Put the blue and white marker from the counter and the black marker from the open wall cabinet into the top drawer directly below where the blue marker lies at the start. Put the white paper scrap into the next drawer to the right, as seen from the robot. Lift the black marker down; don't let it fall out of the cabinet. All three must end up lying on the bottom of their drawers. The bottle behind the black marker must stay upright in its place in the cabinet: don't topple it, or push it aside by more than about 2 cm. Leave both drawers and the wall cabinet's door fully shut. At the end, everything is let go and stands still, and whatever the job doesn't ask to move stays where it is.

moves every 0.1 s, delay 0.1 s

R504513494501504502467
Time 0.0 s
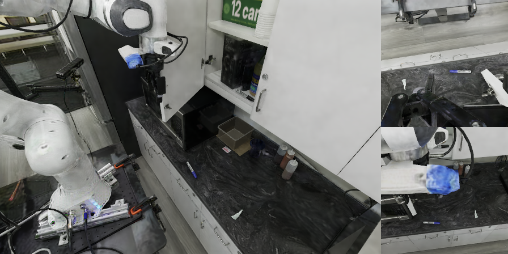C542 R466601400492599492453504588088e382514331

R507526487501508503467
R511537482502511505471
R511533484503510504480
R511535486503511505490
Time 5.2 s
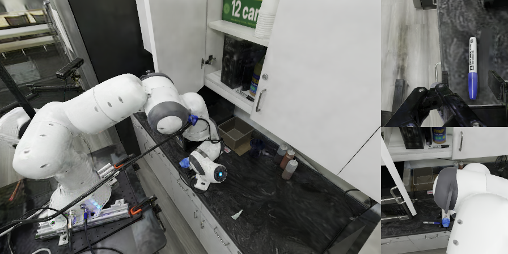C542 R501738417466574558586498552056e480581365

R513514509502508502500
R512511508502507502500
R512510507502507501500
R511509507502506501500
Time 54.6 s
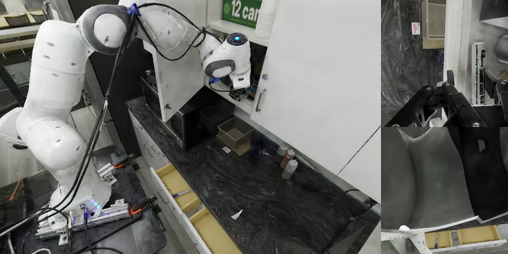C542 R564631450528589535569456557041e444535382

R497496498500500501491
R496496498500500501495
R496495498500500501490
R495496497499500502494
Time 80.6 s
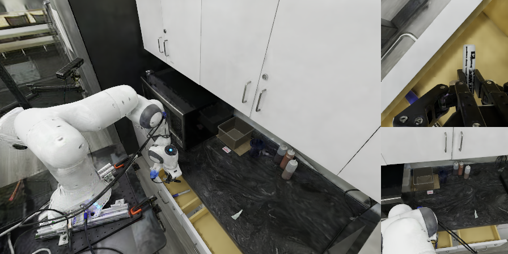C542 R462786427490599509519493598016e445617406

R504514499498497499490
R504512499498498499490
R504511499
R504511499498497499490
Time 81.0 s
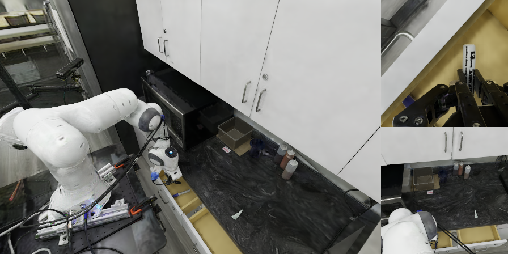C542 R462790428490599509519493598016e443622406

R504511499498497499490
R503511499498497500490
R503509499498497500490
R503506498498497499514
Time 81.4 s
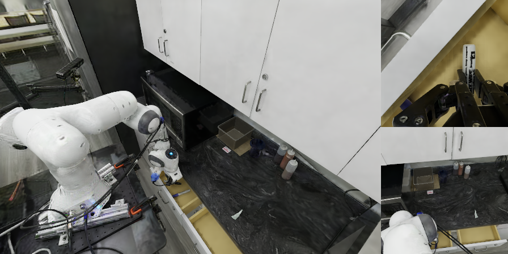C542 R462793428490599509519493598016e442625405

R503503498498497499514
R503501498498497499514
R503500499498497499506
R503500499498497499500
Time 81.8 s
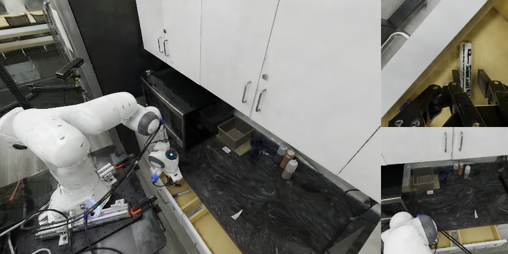C542 R462794428490599509518492598030e441626405

R502500498498498500500
hold
hold
hold
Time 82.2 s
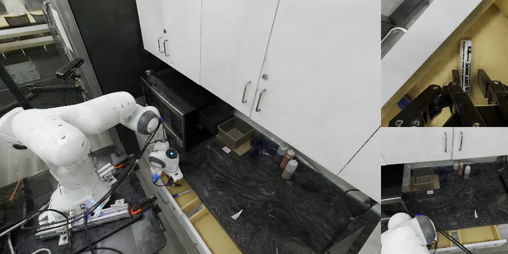C542 R463794428491599508516494599030e440626406

hold
hold
hold
hold
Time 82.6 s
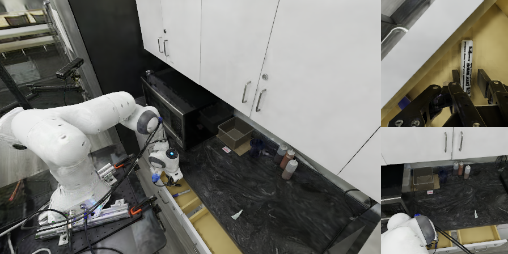C542 R463794427491599507516494599030e440625406

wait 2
R500476500
R500453500
R500431500
R500415501
R499429501
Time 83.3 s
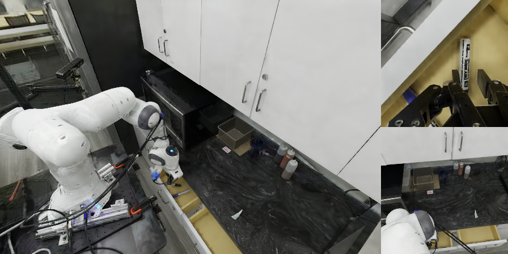C542 R463786427491599507516495599029e443618407

R501425500
R500422496
R510424484499496498531
R522427475499493498531
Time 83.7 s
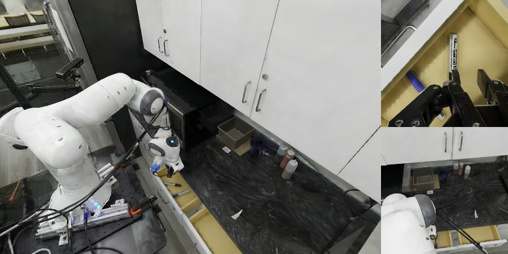C542 R466768428490599508517494598031e448600409

R530441469499492497527
R535455466499491498519
R535467467500491499510
R522478477500492500500e514478485
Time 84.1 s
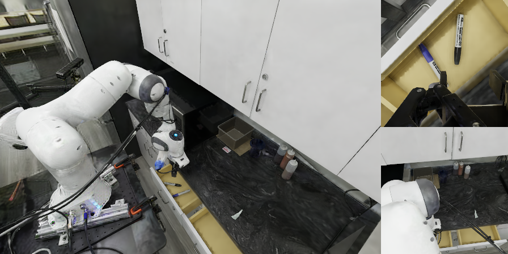C542 R476754421494600506510495599060e452586406

R522481479500492500500
R524481480501491499500
R530479478501490498500
R523482485501492499500
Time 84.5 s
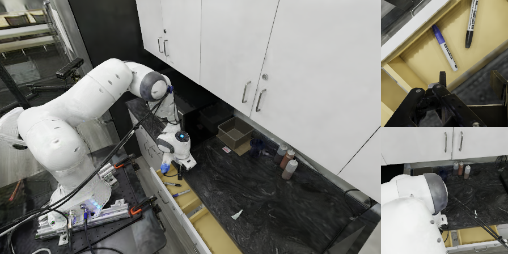C542 R486750413495600504503496600061e456582403

R526481484501492499500
R529480483501491499500
R533479480501490499500
R525482485501492499500
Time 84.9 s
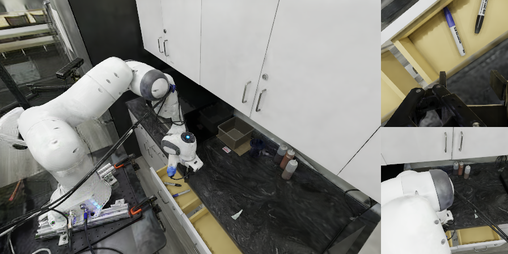C542 R495746407497600503497497600061e458579400

R526482484502492499500
R528482483502491499500
R533482480501490499500
R526484485502492499500
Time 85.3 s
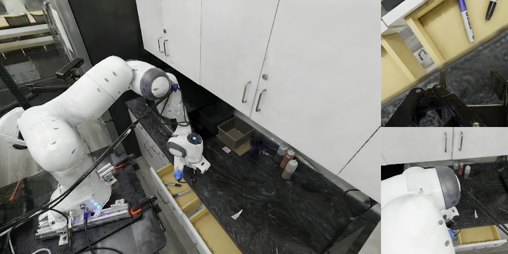C542 R503744401498600502491498600061e460578398

R529485485502492499500
R532487485502491498500
R538487482502490498500
R531489489502492498500
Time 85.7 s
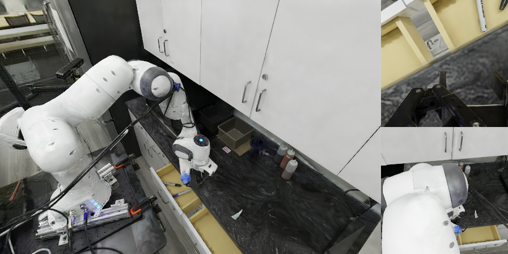C542 R511741394499600501485499599061e463576394

R533490488502491498500
R536491487502490498500
R541491484502489497500
R533494489502492498500
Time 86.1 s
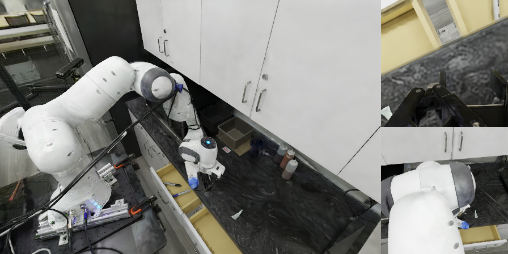C542 R522738388501600500477500597061e466576391

R535496487502492498500
R538498485502491498500e515507480
R544500482501489497500e516510478
R535502486502491497500
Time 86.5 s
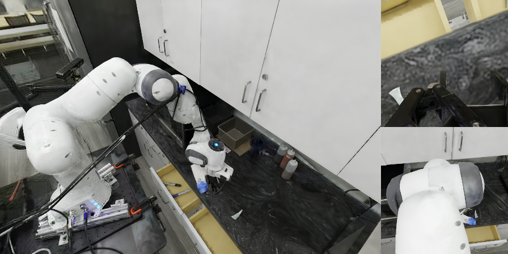C542 R531736382503600501471500596061e469576387

R537503484502491497500
R539504484502491497500
R545503483501489497500
R537503488501491497500
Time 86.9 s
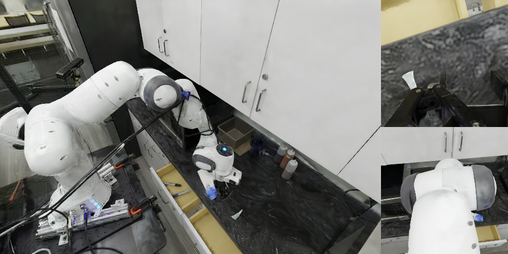C542 R540736375504600501465501594061e472578381

R539504487501491497500
R541504485501490497500
R544504483501490496500
R538504486501491497500
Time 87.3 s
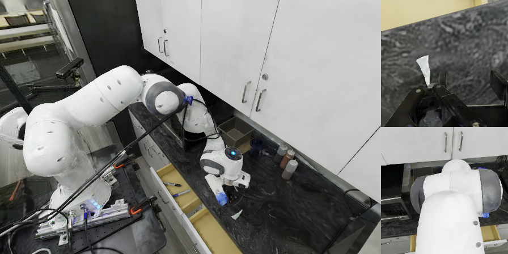C542 R548736371506600501460502592061e475581378

R535504488501492497500
R532504491501492497500
R530504493501492497500
R527504494502493497500
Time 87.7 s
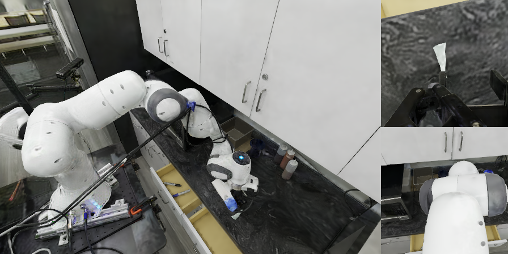C542 R557736365507600500455503589061e477585374

R524503495502494497500
R522503497502494498500
R520502498501494498500
R519502499501495498500
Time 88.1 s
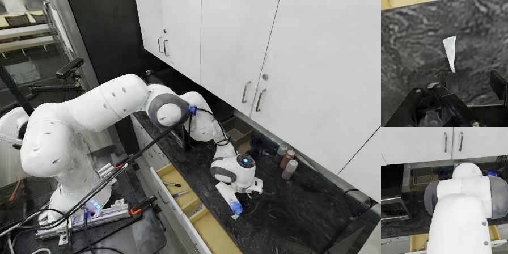C542 R561736363508600501453503588061e478587372

R519502499501495498500
R518502498501495498500
R516502499502495498500
R514501500502496498500
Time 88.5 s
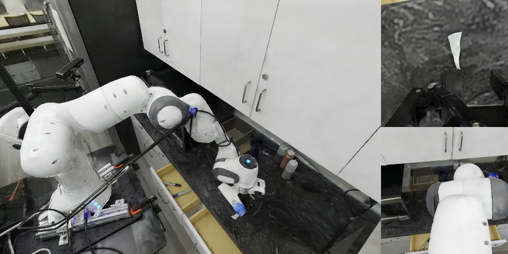C542 R563736361509600501451504587061e479588371

R512501502502496498500
R510501504502496498500
R510501504502497498500
R509501505502497498500
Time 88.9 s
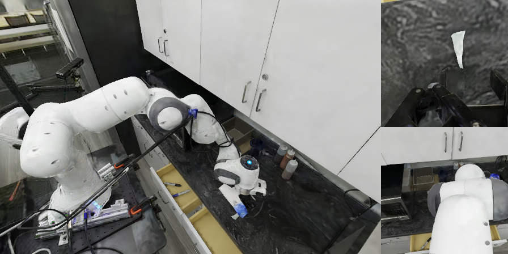C542 R564736361509600501450504587061e479589370

R508501504502498499500
R505501504
R503501503
R501501502
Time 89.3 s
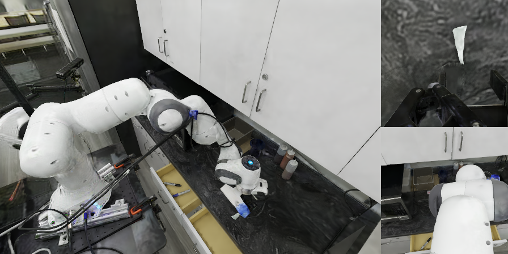C542 R566737362510600502449503586061e479590370

hold
hold
hold
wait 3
R501514501499498499480
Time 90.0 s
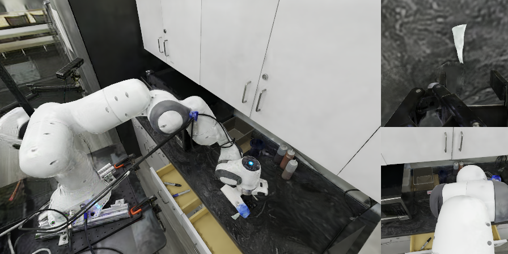C542 R566737362510599503448503586061e479591369

R503529501499496499480
R504535501499496499483
R505543500499496499493
R508546500499496499500
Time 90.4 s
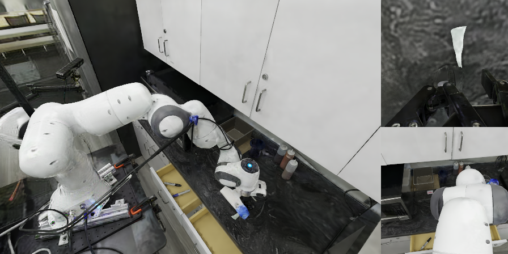C542 R566744363509600503446503584040e479597369

R510540500499496499500
R510534500499497499500
R510524499
R509515499
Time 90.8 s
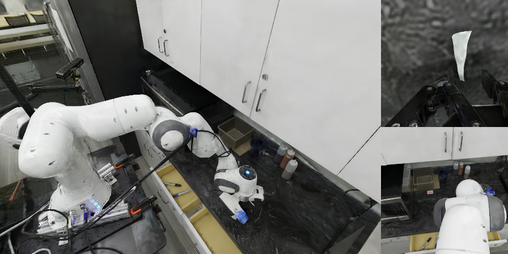C542 R566754363509600503444502583040e479607367

R508509498499500499494e500514490
R507506498499500499494e500509491
R505503498499501499488
R504502498499501499492
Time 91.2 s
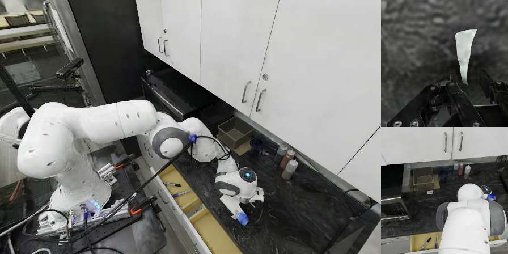C542 R568757363510599504443502582032e478612365

R503502499499501499494
R502502500
R502502500
R502502499
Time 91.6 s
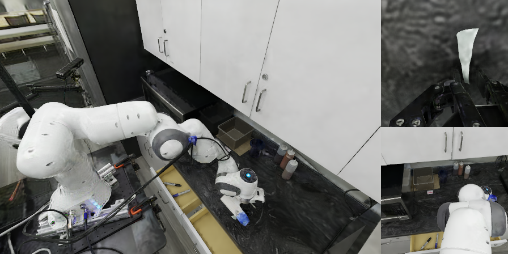C542 R568757363510599504443502582026e478612364

R502501499
R502500499
hold
hold
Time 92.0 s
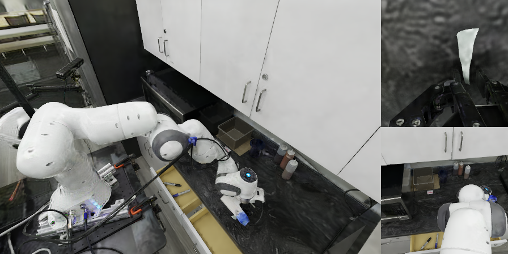C542 R568758363510599503443503582026e478613364

R501500499500500500474
R500500500500500500474
R500500500500500500478
R499500500500500500487
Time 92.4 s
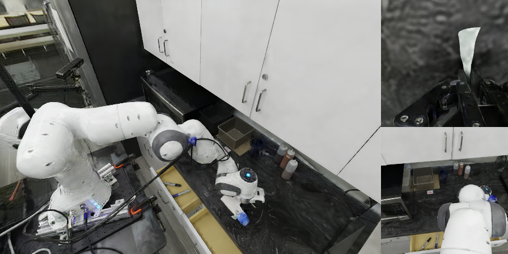C542 R568757363510599503444503582011e478613364

R500500500500500500491
R500500500500500500492
R500500500500500500492
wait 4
R499488500
R498475499
R488459498
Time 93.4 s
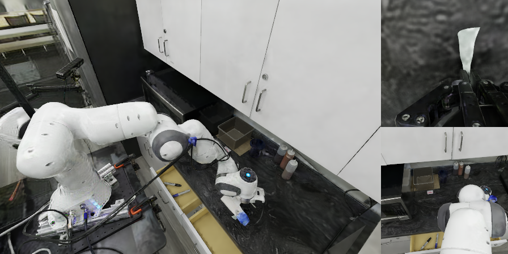C542 R569757363511599503444504583009e479610364

R477446497
R465437496
R455432496500499503492
R458446498500499504492
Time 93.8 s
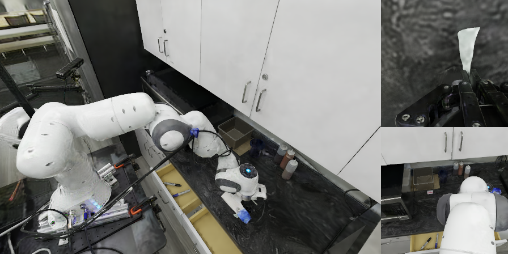C542 R569746361514599502444506583009e480601365

R463462500500499504492e497442504
R470477501500499503492e497462503
R476487499
R481492498500499502493
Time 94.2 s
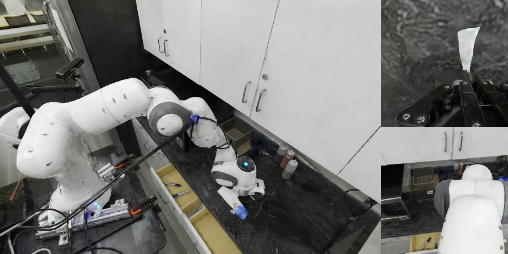C542 R563737361512599503445504583007e480587366

R485492497500498502493
R488492498500499502494
R491494498
R493497499
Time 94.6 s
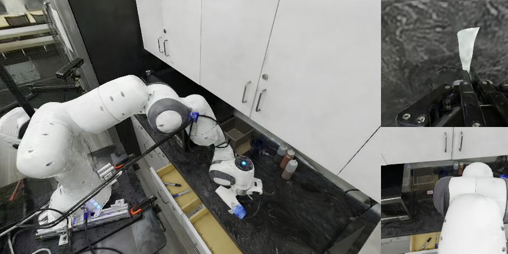C542 R560735361511599502443504582006e480584366

R495501500
R498503500
R500503500
R502502500
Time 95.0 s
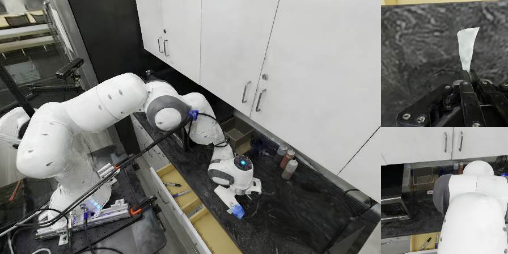C542 R558734360510599502443504582006e480582366

R502502500
R502502500
R502502500
R502502500
R502502500
R502502500
R502502500
R503502501
R503502501
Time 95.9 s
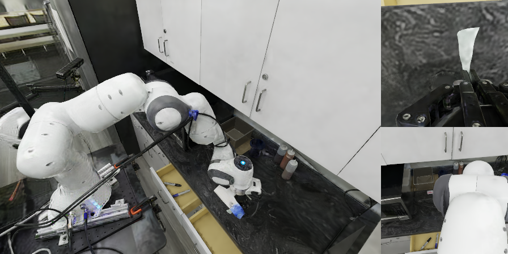C542 R559734360510599503444504583006e480582366

R502502500
R501502500
hold
hold
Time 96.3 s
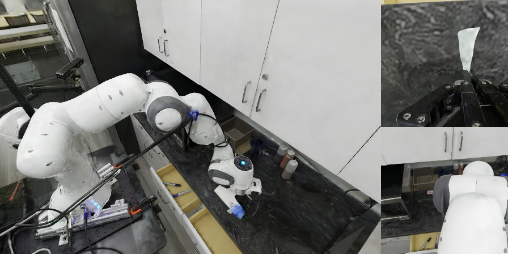C542 R559735361510599503444504583005e480583366

hold
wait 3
R498500499500501500495e500499500
R496501498501505501495e500499500
R493503497502511501495e500499499
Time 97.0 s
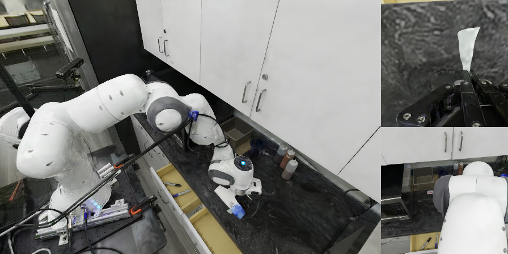C542 R559735361510599503444503583005e480583366

R488505496503518502495e501499498
R484507495505526503495e501499497
R478508493506533505495e501497495
R474509492507539506495e501496493
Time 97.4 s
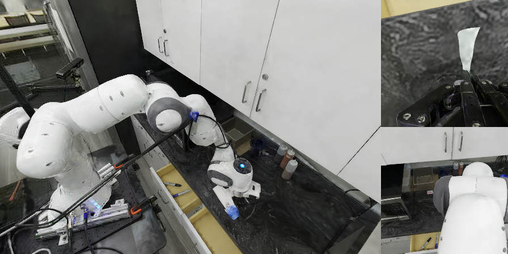C542 R557737360510599505459499591005e480584366

R471509492508544507495e502495491
R468509492509549507495e502494490
R465510494510554508495e502493489
R463510496510557509495e502493488
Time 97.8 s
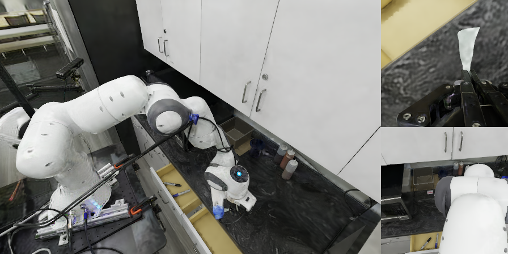C542 R550740357507599509503491600005e480584365

R461509498510560511495e502493487
R461509499510562512495e502492487
R460508500510563513495e502492486
R460506500510564513495e502491486
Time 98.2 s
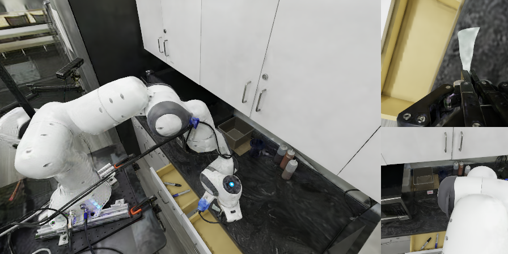C542 R539745355504599516566485573005e481584363

R460505501510564514495e502491486
R460504502509564515495e502490486
R461502503509563515495e502490485
R462501504509561515495e502489485
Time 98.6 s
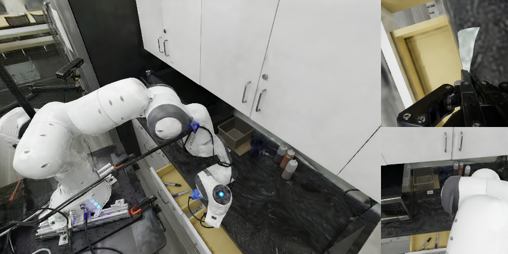C542 R530748355504598521596491525005e481584361

R464500504509558515495e501489486
R466498504508555515495e501488486
R468497504508552514495e501488486
R470495505507548514495e501488487
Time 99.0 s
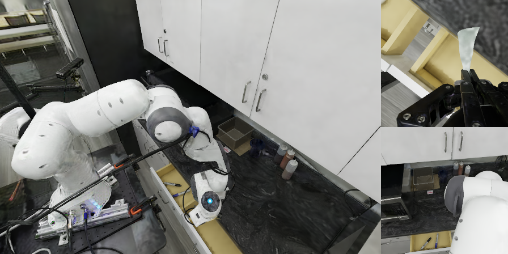C542 R521751355505596526592506461005e482584359

R472494506507543513495e501488487
R475493506506537511495e500487488
R478492506506532510495e500487489
R481491505505525508495e500487490
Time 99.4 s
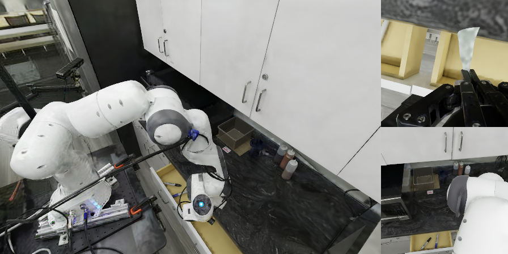C542 R516752355506596528572515432005e482584357

R484490505504518506495e500487490
R487489504503511504495e500487491
R489489505503507503495
R491489504502505503495
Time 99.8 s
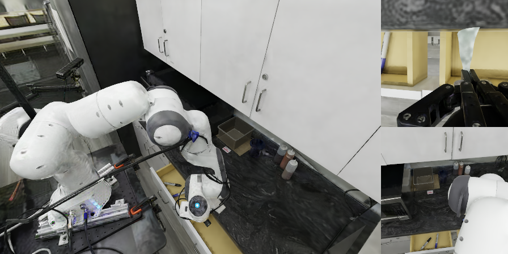C542 R514753355507596529560519422005e482584357

R491489504502504503495
R491489504502503503495
R492490503502502502495
R494492501
